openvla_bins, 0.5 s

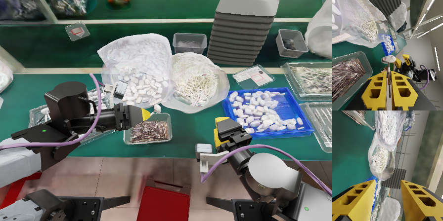R 151 47 424, -28 -67 69, -17 -67 -72, 45. L -59 13 421, 91 -11 40, 38 -16 -91, 5. Camera 546, -2 -48 -88

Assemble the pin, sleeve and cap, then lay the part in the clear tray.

127 128 128 128 128 129 126 82 123 125 147 86 114 0
